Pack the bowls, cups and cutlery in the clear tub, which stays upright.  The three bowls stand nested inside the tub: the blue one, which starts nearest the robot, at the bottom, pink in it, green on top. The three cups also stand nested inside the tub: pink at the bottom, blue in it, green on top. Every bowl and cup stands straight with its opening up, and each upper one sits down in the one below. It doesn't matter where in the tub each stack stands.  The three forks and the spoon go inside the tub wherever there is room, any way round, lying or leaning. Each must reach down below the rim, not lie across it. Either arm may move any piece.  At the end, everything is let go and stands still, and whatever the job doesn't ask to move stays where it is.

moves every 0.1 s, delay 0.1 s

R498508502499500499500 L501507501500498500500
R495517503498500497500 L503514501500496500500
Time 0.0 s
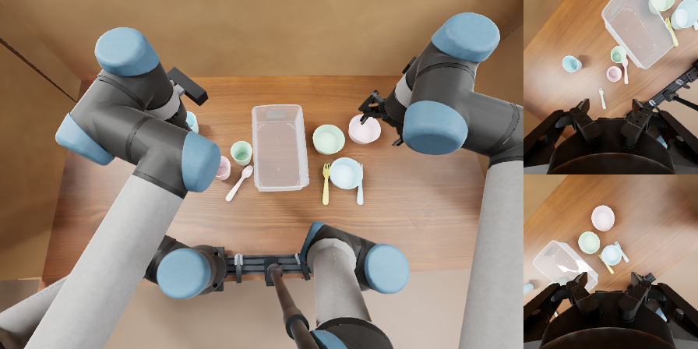C573 R574645323501600500577499436085 L452648318501600499576498435085

R488541508494501494500 L507535503500490500500
R482563511491502490500 L511554504500485501500
R478585514489502489500 L515575505500479501500
R476601514488502487500 L518590506500475501500
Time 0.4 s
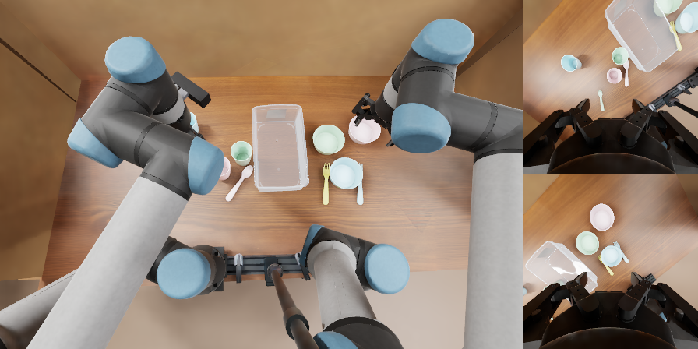C573 R571655326506600495576492435085 L454656320501600500581499442085

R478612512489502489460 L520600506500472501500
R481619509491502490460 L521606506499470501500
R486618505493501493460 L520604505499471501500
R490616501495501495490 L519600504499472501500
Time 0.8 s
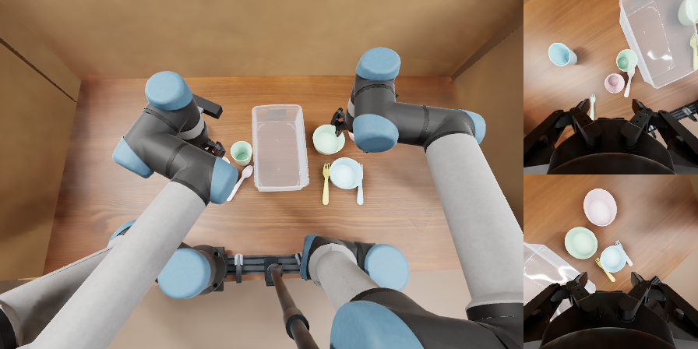C573 R566681330515598487573480435073 L459680322501600500593499463085

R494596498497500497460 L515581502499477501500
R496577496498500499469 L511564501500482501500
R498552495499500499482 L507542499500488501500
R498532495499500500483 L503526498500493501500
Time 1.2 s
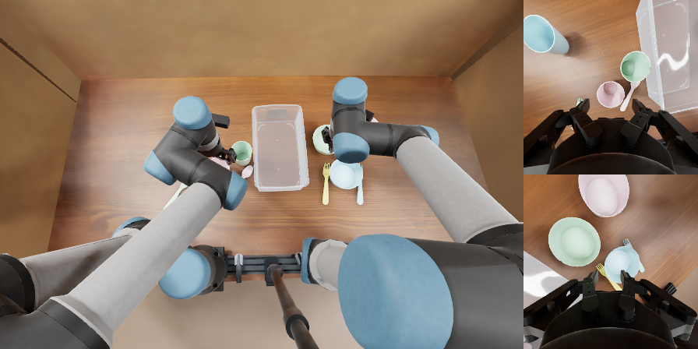C573 R565702331517597485573477435040 L462697324501600500598499479085

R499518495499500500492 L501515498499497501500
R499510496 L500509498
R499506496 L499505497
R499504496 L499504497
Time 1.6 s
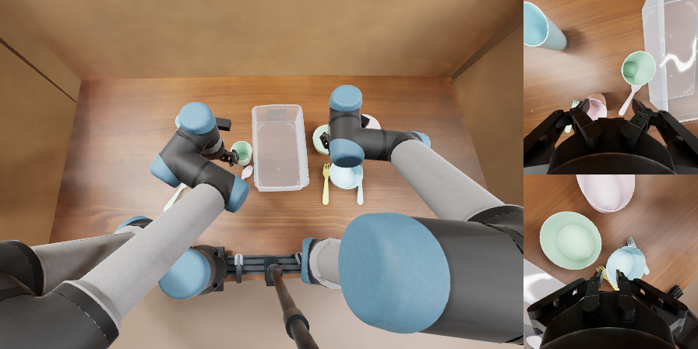C573 R565707330517597485573477435028 L463701324500600500599500483085

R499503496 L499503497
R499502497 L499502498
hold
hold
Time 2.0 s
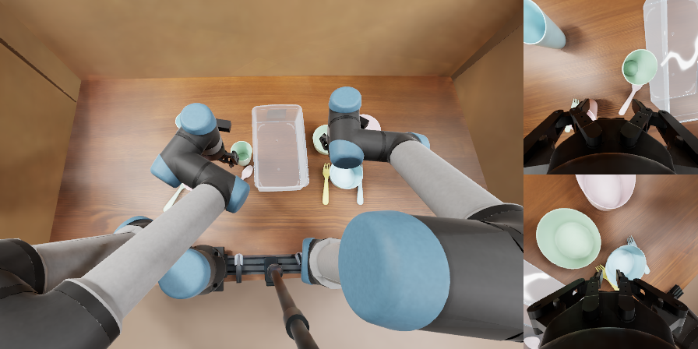C573 R565708329517597484573477436028 L463702323500600499599500483085

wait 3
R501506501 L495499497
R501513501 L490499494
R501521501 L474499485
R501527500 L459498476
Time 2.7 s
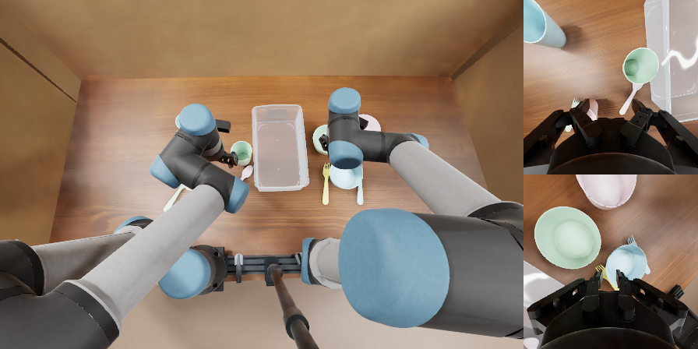C573 R565709329517597484573477436028 L462702322500600499599500483085

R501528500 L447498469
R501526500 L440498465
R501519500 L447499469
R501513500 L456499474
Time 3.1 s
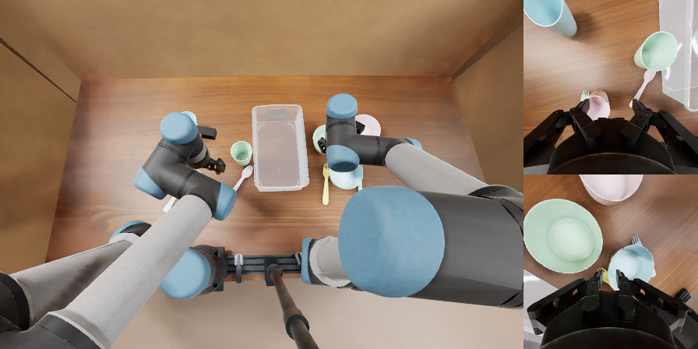C573 R565716329517597484573477436028 L449702315500600499599500483085

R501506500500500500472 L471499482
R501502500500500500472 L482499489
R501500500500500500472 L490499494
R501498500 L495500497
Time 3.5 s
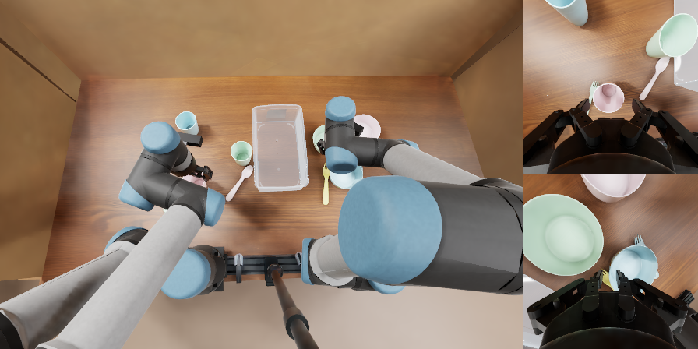C573 R565718329517597484573477436022 L443701311500600499599500483085

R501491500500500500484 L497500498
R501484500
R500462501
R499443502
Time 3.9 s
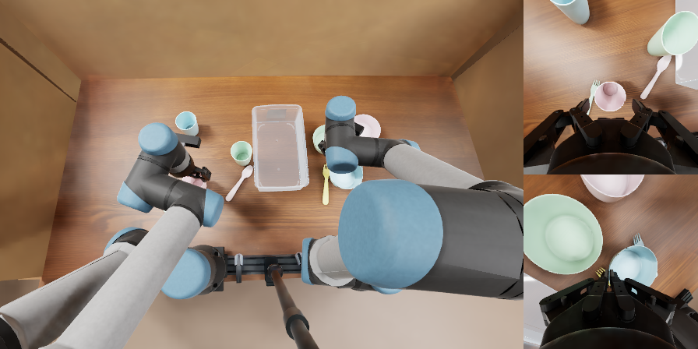C573 R565715329517597484573476436003 L442702310500600499599500483085

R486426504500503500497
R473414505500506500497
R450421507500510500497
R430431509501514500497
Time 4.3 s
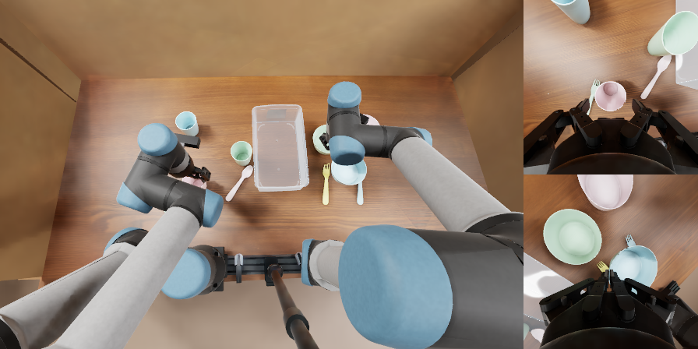C573 R562701330517597483572476434003 L442701310500600499599500483085

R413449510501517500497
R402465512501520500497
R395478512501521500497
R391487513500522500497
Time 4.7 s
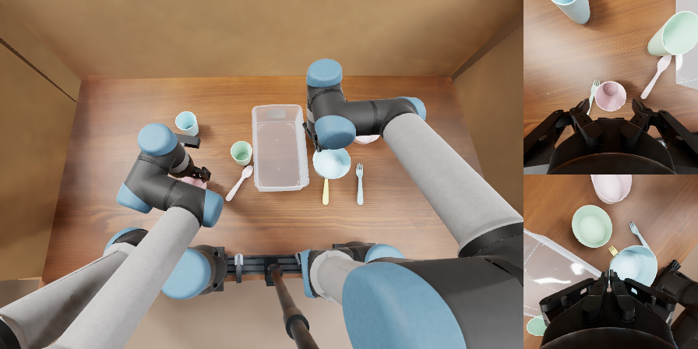C573 R543688332515597482562477425003 L442701310500600499599500483085

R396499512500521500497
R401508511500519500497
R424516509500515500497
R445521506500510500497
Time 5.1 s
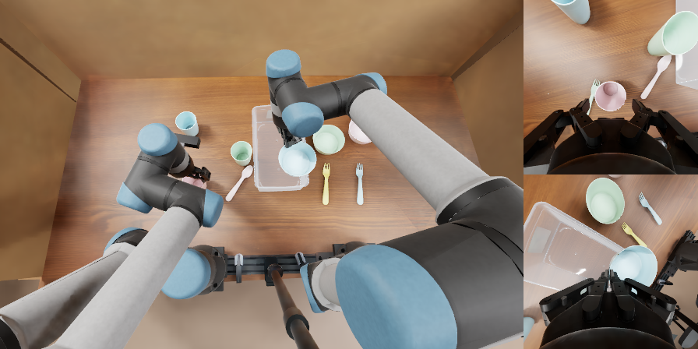C573 R518687335511597479548477416003 L442701310500600499599500483085

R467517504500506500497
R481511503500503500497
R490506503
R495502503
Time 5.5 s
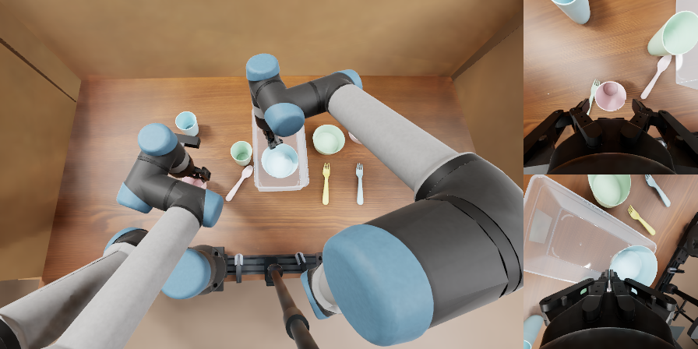C573 R508692335510597478542476413003 L442702310500600499599500483085

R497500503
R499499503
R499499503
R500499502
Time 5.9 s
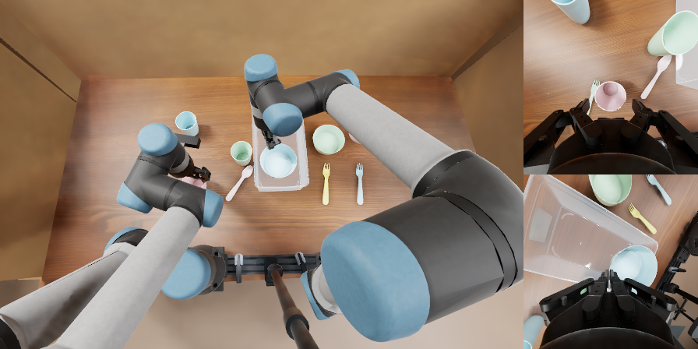C573 R507692336510597478542476413003 L442702310500600499599500483085

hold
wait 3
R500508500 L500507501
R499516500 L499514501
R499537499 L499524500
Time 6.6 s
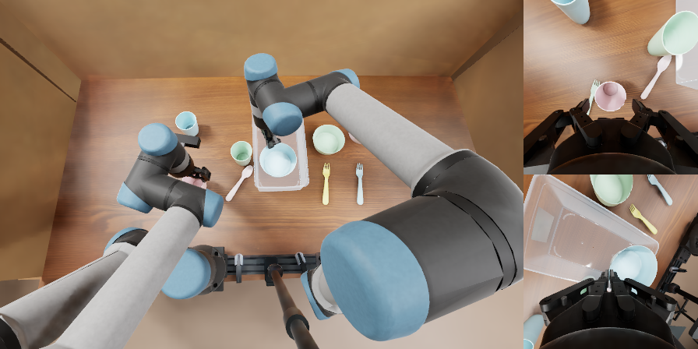C573 R507692336510597479542477412003 L442702310500600499599500483085

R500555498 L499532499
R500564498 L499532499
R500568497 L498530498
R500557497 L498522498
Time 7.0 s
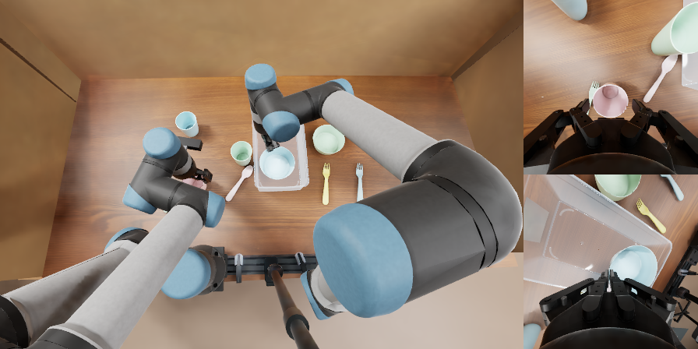C573 R507702337510597479542477412003 L442708311500600500599500483085

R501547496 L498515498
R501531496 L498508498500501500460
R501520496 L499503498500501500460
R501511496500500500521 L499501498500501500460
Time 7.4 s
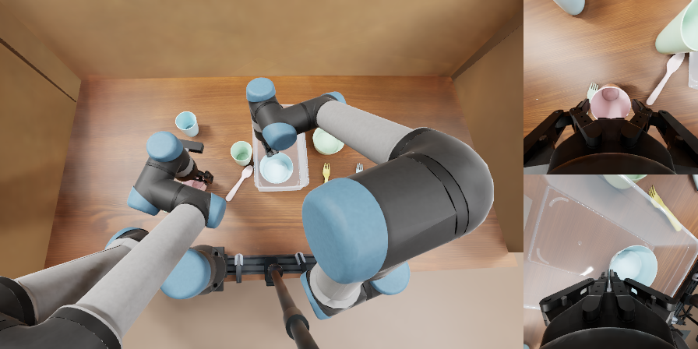C573 R507714337510597479542477412003 L442712311500600500598500483084

R501505496500500500521 L499499498500500500460
R501502496500500500521 L499492498500500500460
R500500497499500499521 L499484499500500500460
R500493497499500499511 L502464502500500500460
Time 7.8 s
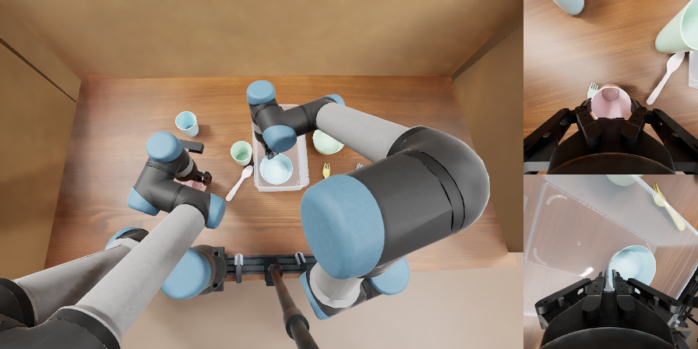C573 R507715337510597479542477412024 L442711310500600500598500482073

R500485497 L506445505
R500464498 L520432516
R501445498 L532424526500499500490
R510434503500501500500 L550433540
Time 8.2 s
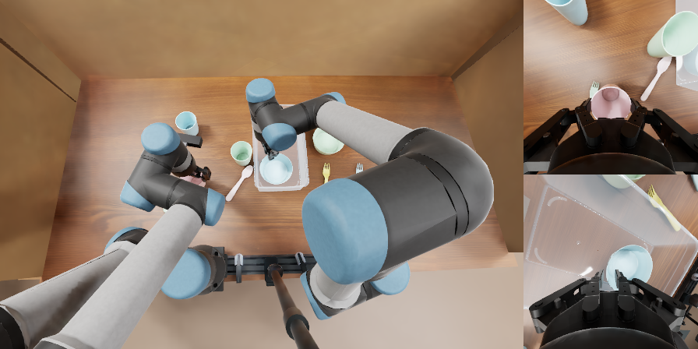C573 R507712336510597479542476412024 L443701312500600499598500482073

R520428508 L563444550500498500490
R541445518500503500500 L574460559
R560463527500504500500 L580472564500497500490
R577483535500505500500 L584481567
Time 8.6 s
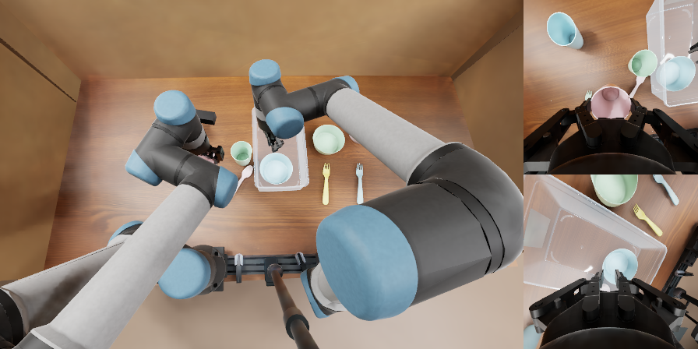C573 R513695339510597479541476412024 L459686325500600499599500484073

R588497541500505500500 L586486568
R595506544500505500500 L587488569500497500490
R598511545500505500500 L588490569
R600514545500505500500 L588491570500497500490
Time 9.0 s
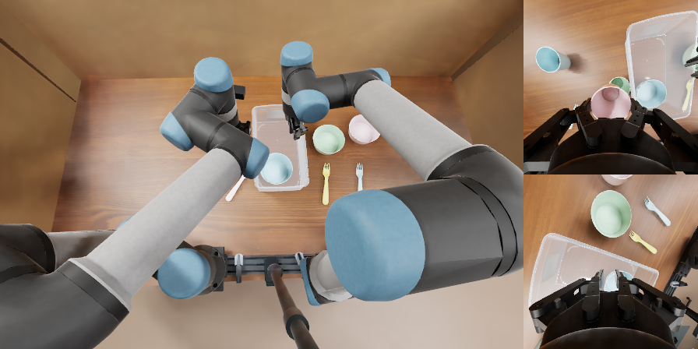C573 R533694350509597479537477410024 L480682342500600499599500486073

R600516544499505500500 L588493570
R600516545500505500500 L583501566500497500490
R600516546500506500500 L578508562
R600516546500506500500 L559516547
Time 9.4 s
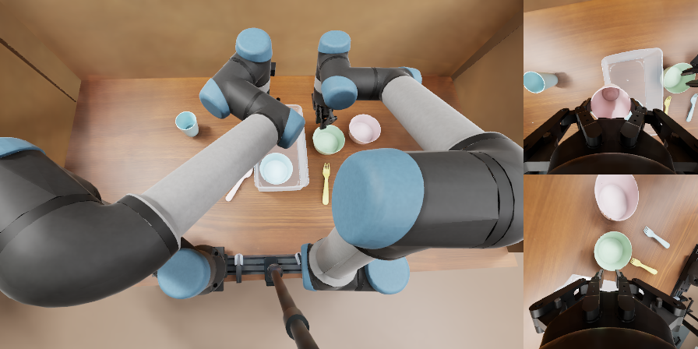C573 R554698360508597478534477409024 L498681356500600499599500488073

R601516546500506500500 L543521533
R595518544500505500500 L526518520
R590520541499505500500 L514513511
R571522532499504500500 L507507506
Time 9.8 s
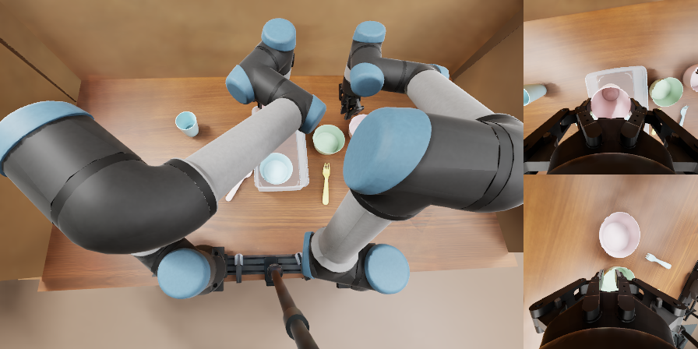C573 R578701371507597478530477407024 L509685366499600499599500489073

R552523523 L504504503
R533518514 L502501502
R519513508
R510507504
